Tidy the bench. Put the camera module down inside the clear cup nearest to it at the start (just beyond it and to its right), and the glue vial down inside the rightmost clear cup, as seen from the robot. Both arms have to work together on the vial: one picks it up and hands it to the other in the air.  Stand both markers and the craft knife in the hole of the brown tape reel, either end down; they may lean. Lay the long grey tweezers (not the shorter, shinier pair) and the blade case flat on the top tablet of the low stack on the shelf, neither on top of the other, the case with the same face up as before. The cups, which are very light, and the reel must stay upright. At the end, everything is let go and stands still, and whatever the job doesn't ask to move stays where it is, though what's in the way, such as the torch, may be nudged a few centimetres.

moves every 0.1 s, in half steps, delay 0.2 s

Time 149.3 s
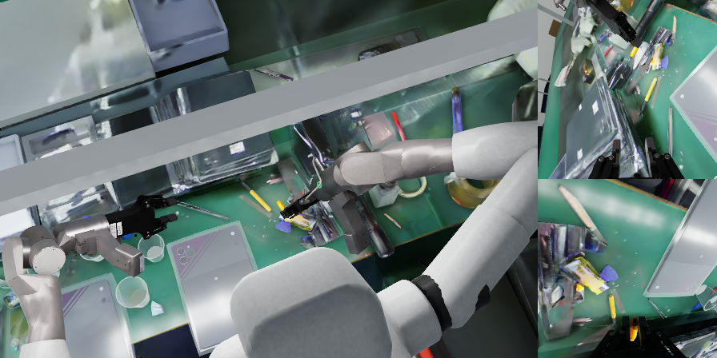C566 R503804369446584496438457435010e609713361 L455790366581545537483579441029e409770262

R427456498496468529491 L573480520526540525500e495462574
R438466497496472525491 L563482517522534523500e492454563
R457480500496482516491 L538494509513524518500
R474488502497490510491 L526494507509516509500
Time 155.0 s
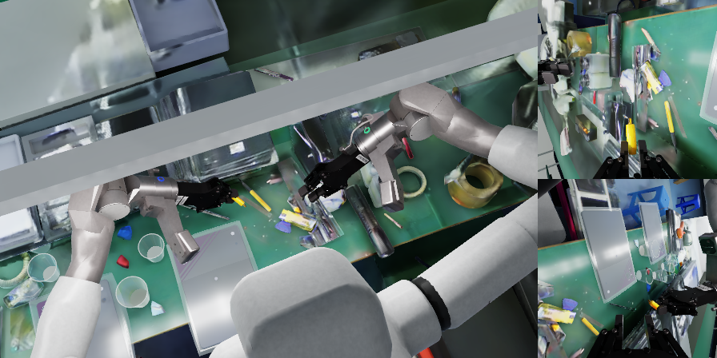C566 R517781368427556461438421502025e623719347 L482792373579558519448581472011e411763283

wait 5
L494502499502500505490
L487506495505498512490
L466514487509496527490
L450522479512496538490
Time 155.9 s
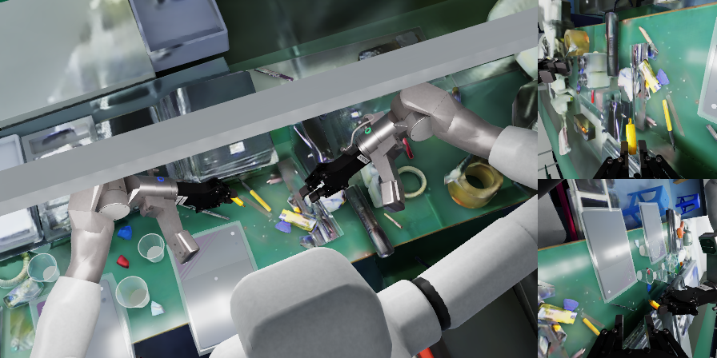C566 R517781368427556461438421502025e623719347 L480793373576561520445579472011e410762281

L432528471517496545490
L419532465519494550490e459476440
L412532461518494552490e456472437
L409530457516496551490
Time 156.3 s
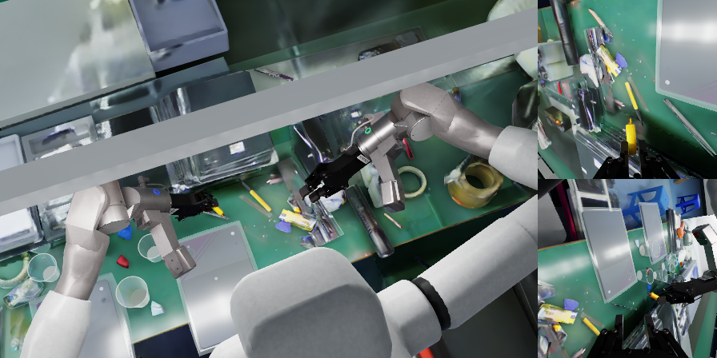C566 R518781368427556461438422502025e623719347 L465800368551580532423559477011e405760273

L409530457516496551490
L412532457516496551490
L426530460513496545490
L439530461511496540490
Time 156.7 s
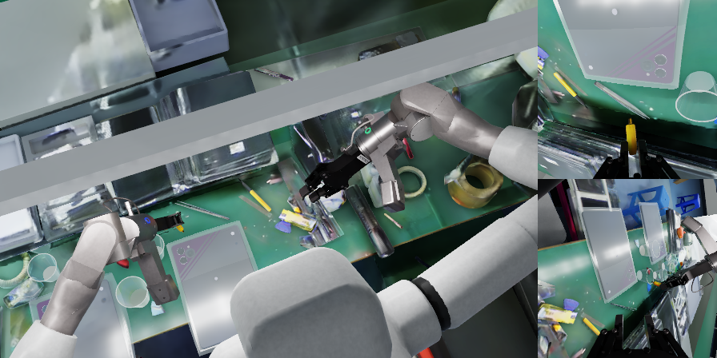C566 R518781368427556461438422502025e623719347 L444806362515588545406527479011e399756260

L463524472507498526490
L482518477503500515490
L491508491503500508490
L501506494
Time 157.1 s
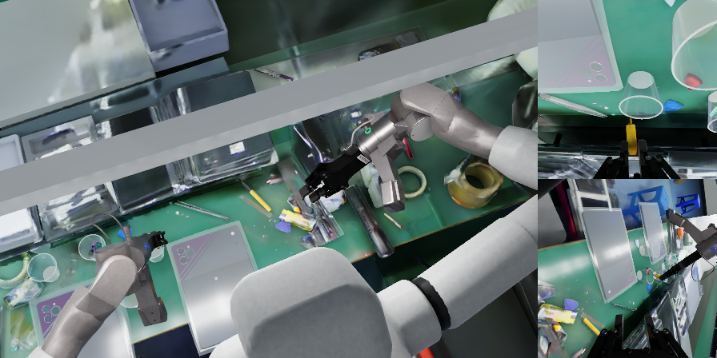C566 R518781368427556461438422502025e623719347 L434810357495586551403507478011e398756253

L504502497
L504502497
L504502497
L504502497
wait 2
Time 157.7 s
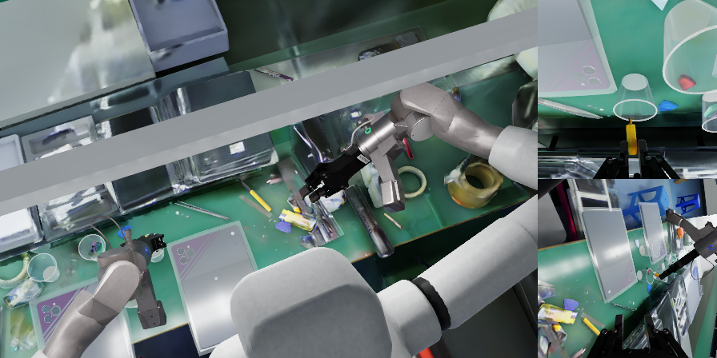C566 R518781368427556461438422502025e623719347 L434810356494586551403507478011e398756252

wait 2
L498508499
L497514496
L496534495
L497548496
L500548496
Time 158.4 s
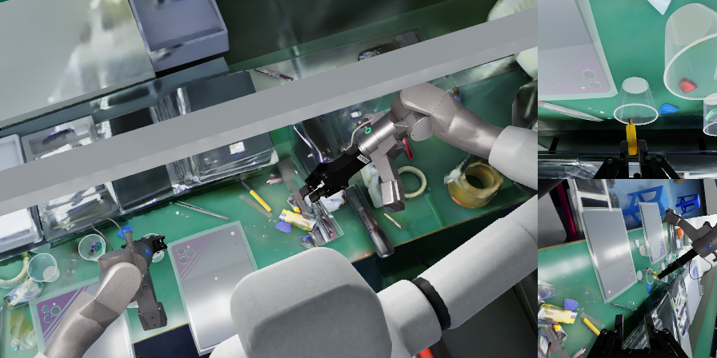C566 R518781368427556461438422502025e623719347 L434813356494585552403507478011e398756251

L504538497
L503522499
L503512499
L501504503
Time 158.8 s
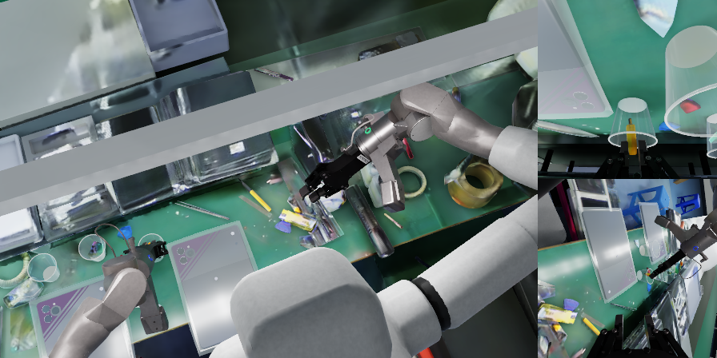C566 R518781368427556461438422502025e623719347 L434821355494586551403506478011e399758250

hold
hold
hold
L502500501498500499514
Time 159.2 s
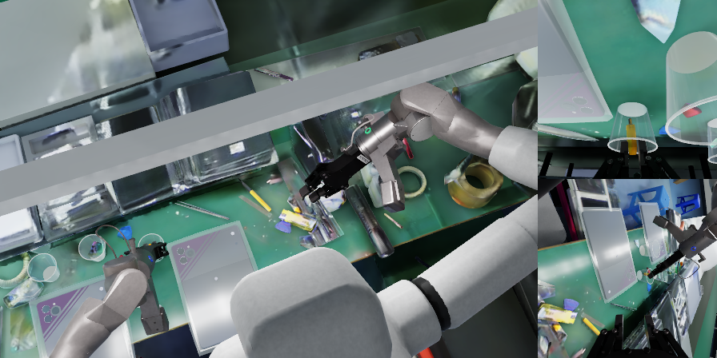C566 R518781368427556461438422502025e623719347 L434821355494586551403507478011e399758250

L500500500498500499506
hold
hold
hold
hold
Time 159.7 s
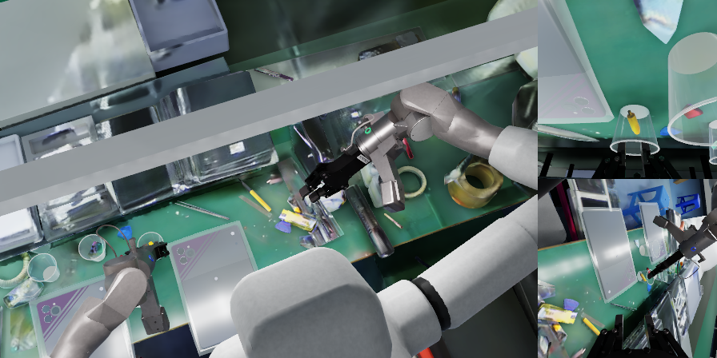C566 R518781368427556461438422502025e623719347 L434822355495586551403507478017e399758250

hold
L500494500
L500488500
L500464500
L500442500
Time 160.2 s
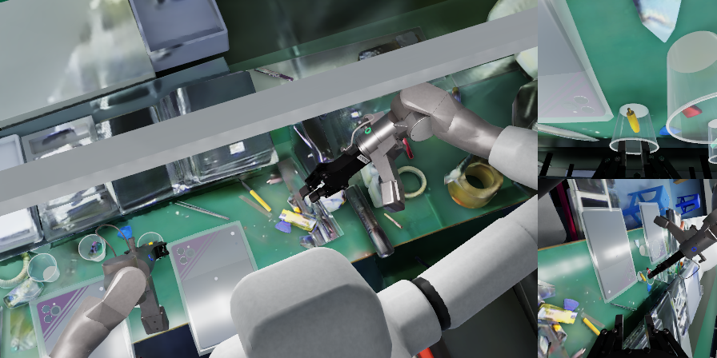C566 R518781368427556461438422502025e623719347 L434820355495586550403507477017e399758251

L498444504
L498456504
L498478499
L497492501
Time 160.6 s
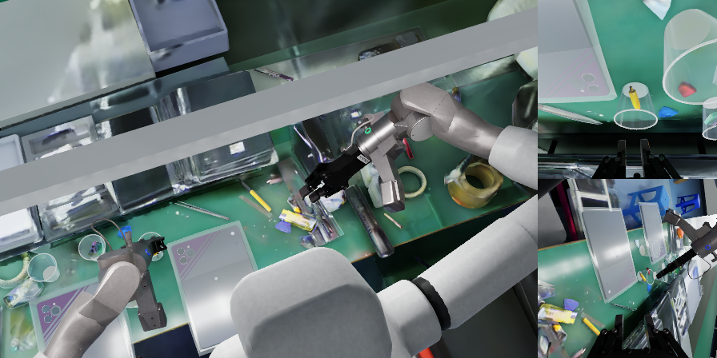C566 R518781368427556461438422502025e623719347 L434811355495586550403507477017e398756251

hold
hold
hold
R499502502496506498514
R497506501495512497514
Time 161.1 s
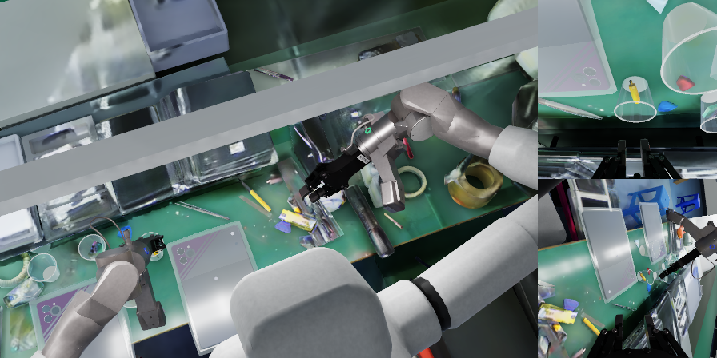C566 R518781368427556461438422502025e623719346 L434810355495586550403507478017e397755251

R497514501484528496509
R498520499476542494500
R499530497471552491500
R496532495468556492500
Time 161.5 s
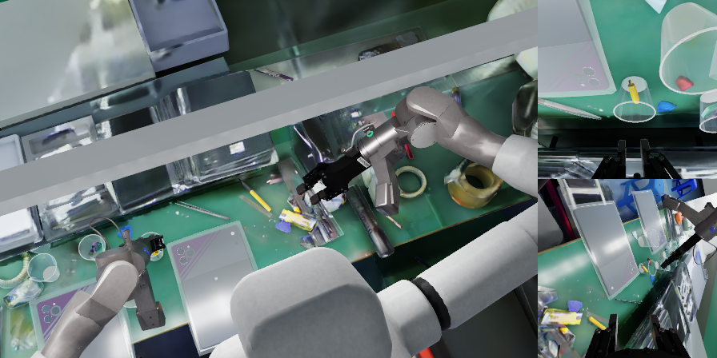C566 R518785369423556470437426523038e626724341 L434810355494586550403507477017e397755251

R497542494465556493500
R498548495465556493500
R500554496466556491500
R497558496466556491500
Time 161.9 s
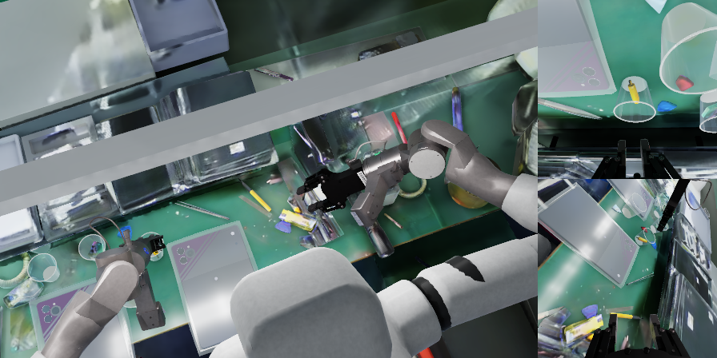C566 R517794371418557492452440564038e631733329 L434810355494586550403507478017e397755251

R496562498464556491500
R496564500464554491500e497508505
R493560501467554490500e492506523
R488552505467554490500
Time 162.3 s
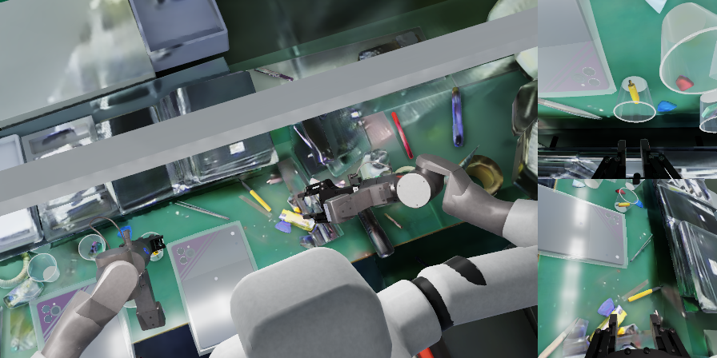C566 R517807372423563511483463591038e632735326 L434810355494586550403507478017e397755251

R487546502467552490500
R487540507468552488500
R481524506472548492500
R474512507475546496500
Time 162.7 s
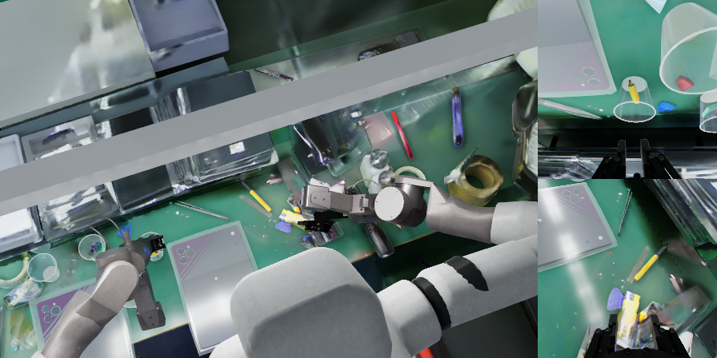C566 R518819373439576523521488597038e628742329 L434810355494586550403507478017e397755251

R480506503483532498500
R481498502490518502500
R493500501496508500500
R497498501
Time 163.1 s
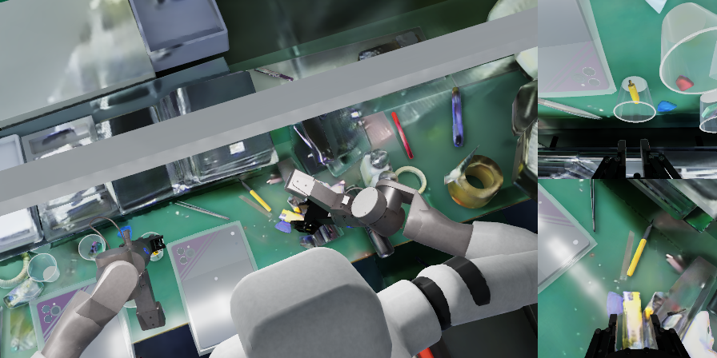C566 R515822374447581527544499590038e623758325 L434810355494586550403507478017e397755251

hold
hold
R501506503
R500512504
R498512504
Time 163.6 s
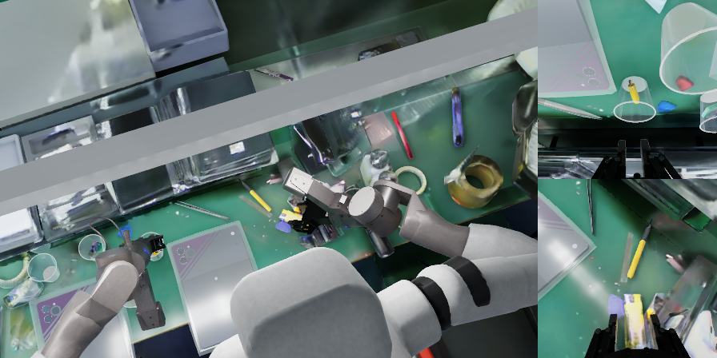C566 R514822374447581527545500589038e622761324 L434810355494586550403507478017e397755251

R497510501498496499500
R497512501e499492515
R500510504
R501512503500498500500
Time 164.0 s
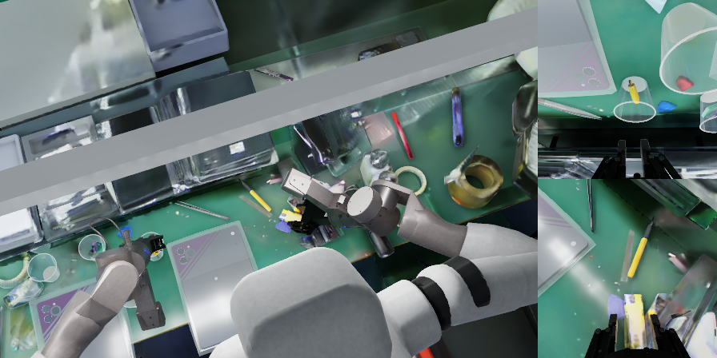C566 R514824374447581525543500590038e621761325 L434810355495586550403507478017e397755251

R499514502500496500500
R501514503
R501512503
R499512502
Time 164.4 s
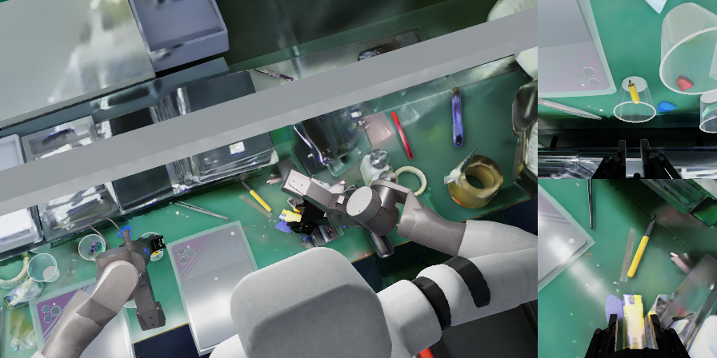C566 R514827375447581524542500591038e621760326 L434810355495586550403507478017e397755251

R498512499
R498508499
R500508500
R500508500
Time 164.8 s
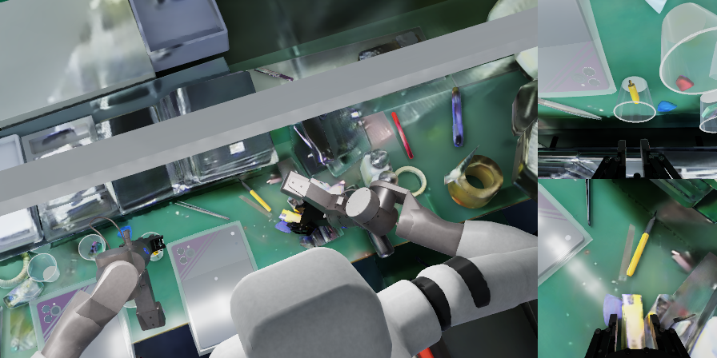C566 R514829375447581524542500591038e621761327 L434810355495586550403507478017e397755251

R501508498
R498506499
R499508497
R500500500
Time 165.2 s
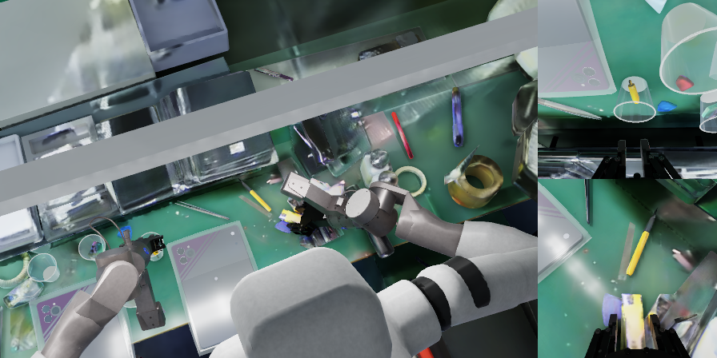C566 R514830375447581525542500591038e621761327 L434810355495586550403507478017e397755251

R500500500
hold
hold
hold
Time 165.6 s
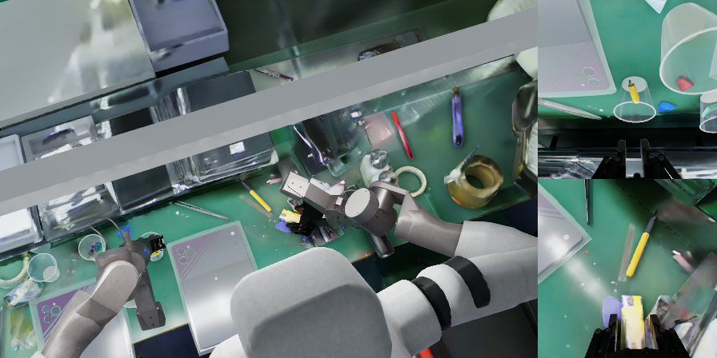C566 R513830375447581525542500591038e620761327 L434810355495586550403507478017e397755251

R501502498500500500480
R501502498500500500480
R501502498500500500487
R500500500500500500493
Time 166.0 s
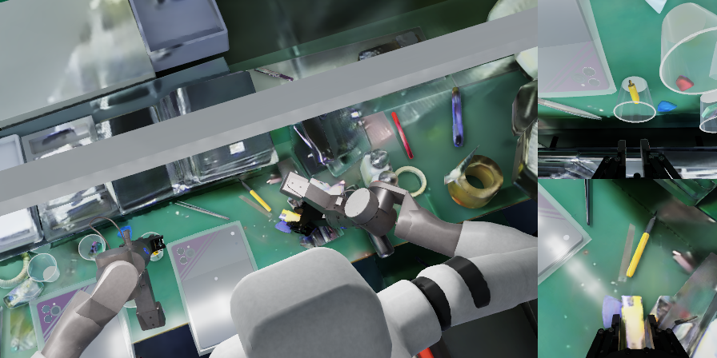C566 R513830375447581525542500591026e620761327 L434810355495586550403507478017e397755251

R500500500500500500493
R500500500500500500493
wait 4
R500494500
R500488500
R486474497501496503490
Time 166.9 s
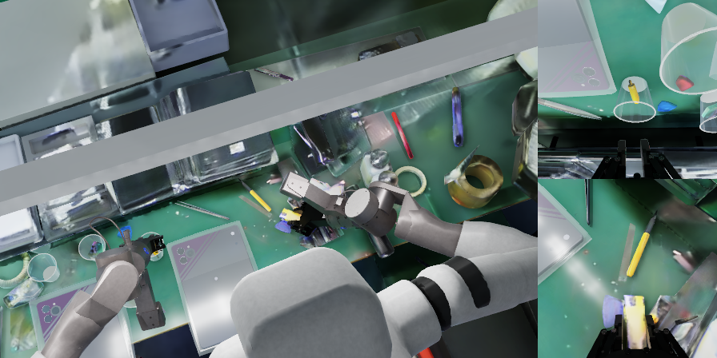C566 R513830375447581524542500591026e620761327 L434810355495586550403507478017e397755251

R471462494500492504490
R432452483499486506504
R401448473499480511500
R376442469502478517500
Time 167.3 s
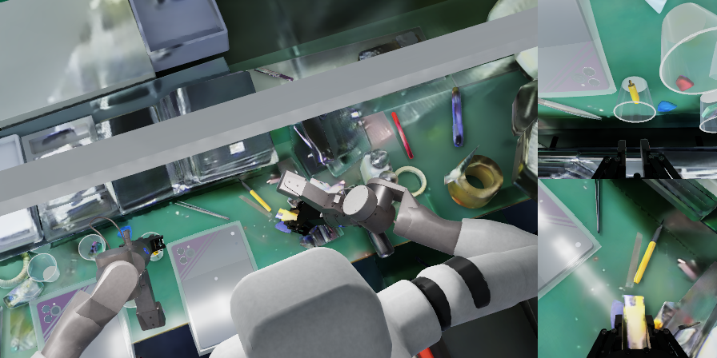C566 R508825373445581520537502593026e617764329 L434810355495586550403507478017e397755251

R374446473505480516500
R370448473505480516500
R369448479508480515500
R369448488509480514500
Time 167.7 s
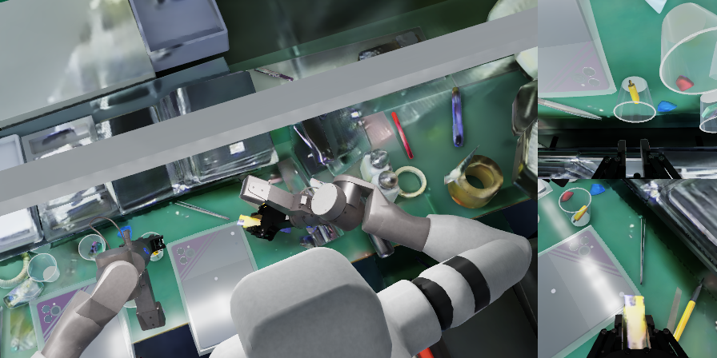C566 R483815366434574512522503598026e602773336 L434810355495586550403507478017e397755251

R368448494508482511500
R368450515508484506500
R370452529507482504500e381472578
R379460559505484494500e377442589
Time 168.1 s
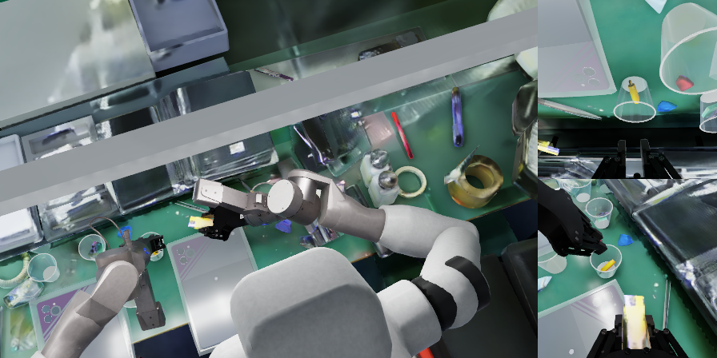C566 R457807364428570506509500600026e581776347 L434810355495586550403507478017e397755251

R389466580505486487500
R407480596503488481500
R424494603502492479500
R454510580504496484500
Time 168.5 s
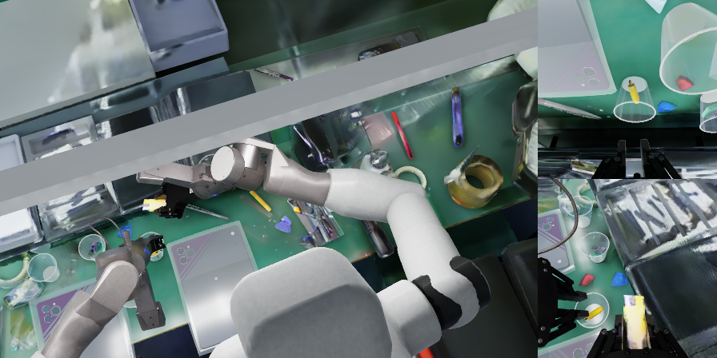C566 R435804376435576498496500600026e558766361 L434810355495586550403507478017e397755251

R475516548502498492500
R493520519
R498508508
hold
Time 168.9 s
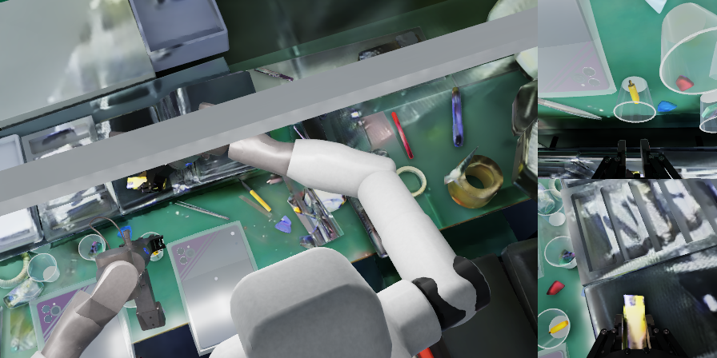C566 R429807388441581497495500600026e545755366 L434810355495586550403507478017e397755251

hold
R498500499500500500490
hold
R498498499500500500504
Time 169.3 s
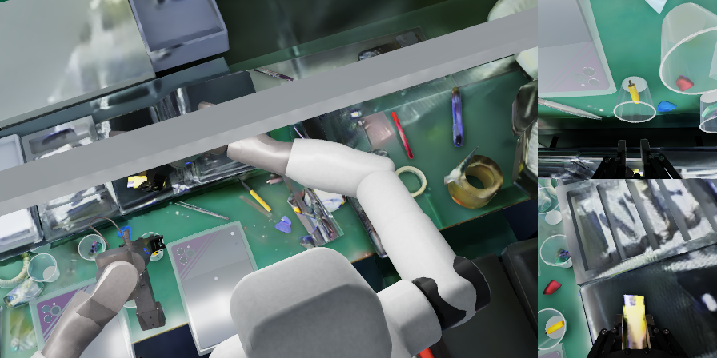C566 R429807388441581497495500600026e544755366 L434810355495586550403507478017e397755251

hold
hold
hold
hold
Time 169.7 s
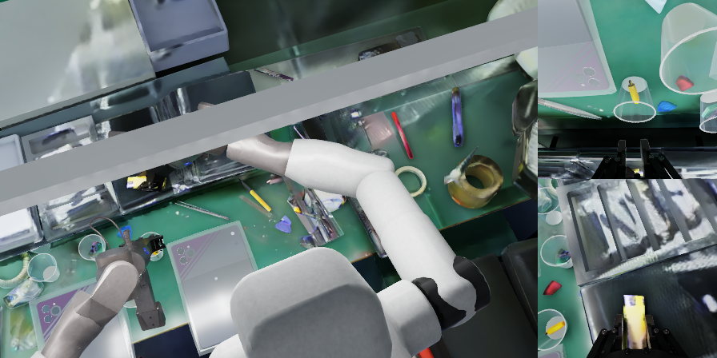C566 R429807388441581497495500600026e544755366 L434810355495586550403507478017e397755251

R500500500500500500514
R499500502500500500513
R499500502500500500509
hold
hold
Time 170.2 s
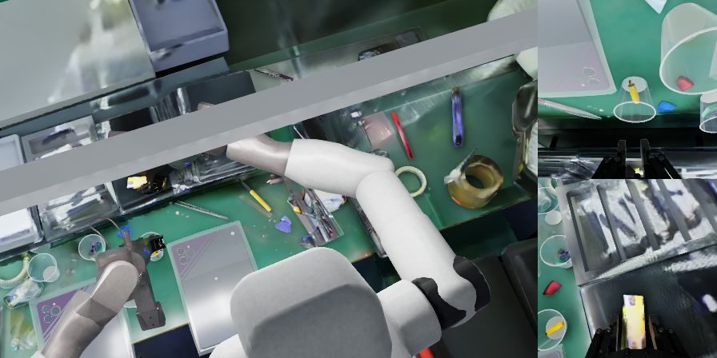C566 R429807388441581497495500600037e544755366 L434810355495586550403507478017e397755251

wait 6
R500494500
R501488498
R507472495507492499500
R514458494512484499500
R532464485522466498500
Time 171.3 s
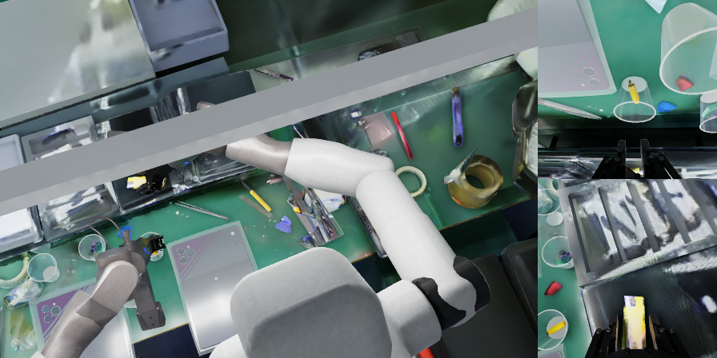C566 R429805387441581497492498600037e546753367 L434810355495586550403507478017e397755251

R547478475531452496500
R555494472535448493500
R556502470536446492500
R555510472536446492500
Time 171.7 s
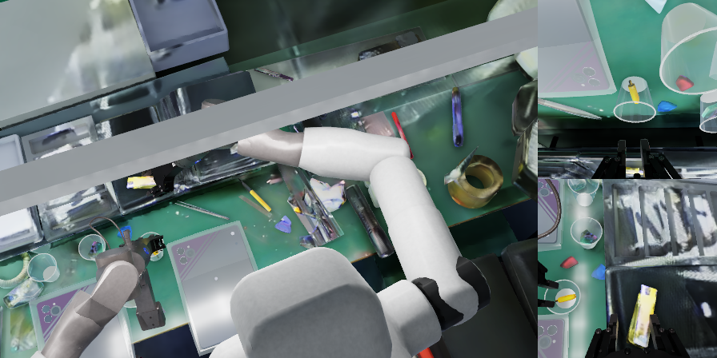C566 R437800381445583495461480590037e552746372 L434810355495586550403507478017e397755251

R552514473533444492500
R550518477532444494500
R549520480532446494500
R549524480533446492500
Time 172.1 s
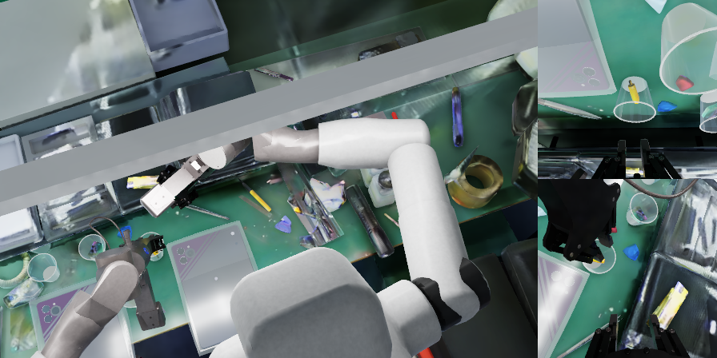C566 R447802375451587495428463558037e559738375 L434810355495586550403507478017e397755251

R543524482533444492500
R541524485532444494500
R539524491532446494500e517492502
R537526494531446493500e513494500
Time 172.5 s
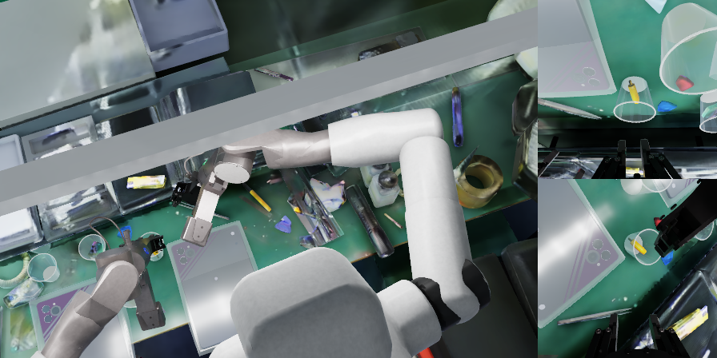C566 R455807371457590497411457513037e564734376 L434810355495586550403507478017e397755251

R533528492531444493500
R530528498532444494500
R528526499531446493500
R526524502531446493500
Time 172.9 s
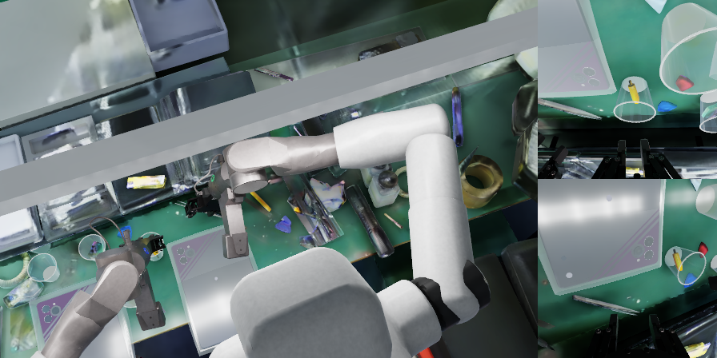C566 R462813370461592503413464465037e566731376 L434810355495586550403507478017e397755251

R525522504531444496500
R523522503530444495500e509498500
R525522504531446493500e507502499
R520520501527452496500
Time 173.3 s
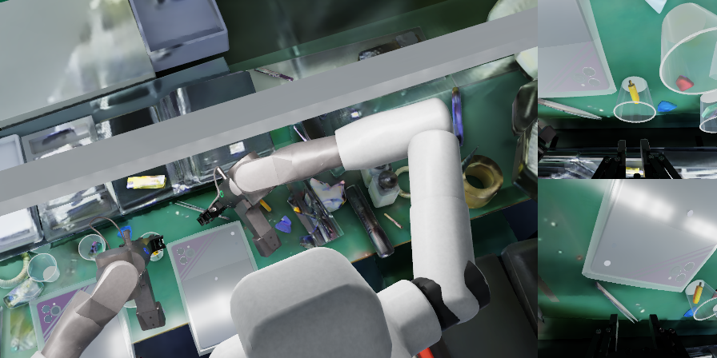C566 R467818372463592509436482425037e566729377 L434810355495586550403507478017e397755251

R518518500522456496500
R512510502515470497500
R509506500511482497500
R505502498505492498500
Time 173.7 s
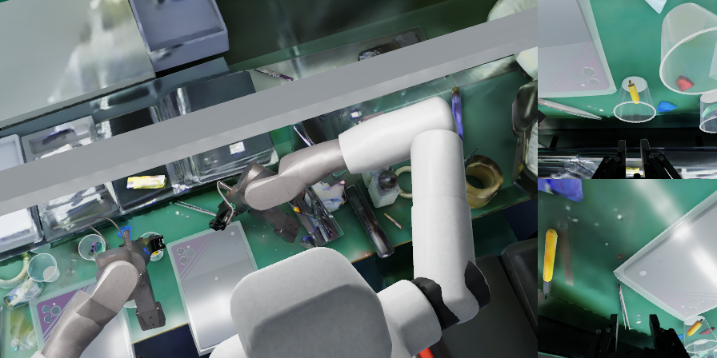C566 R470821373462591514462498407037e567728377 L434810355495586550403507478017e397755251

R502500496
hold
hold
R493514505497498501482
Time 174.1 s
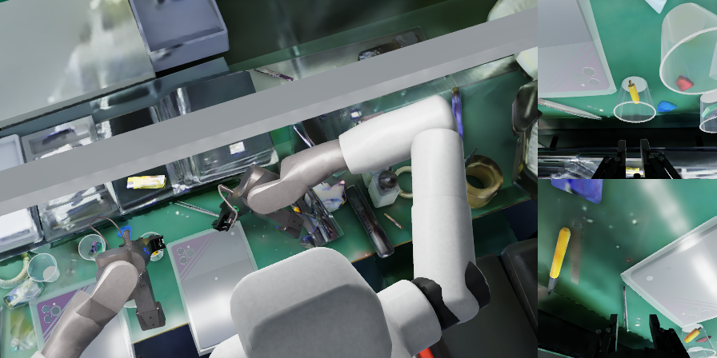C566 R471821373462591515466501406037e567728377 L434810355495586550403507478017e397755251

R486526513497498501482
R488542519500498500488
R487550516
R494538508
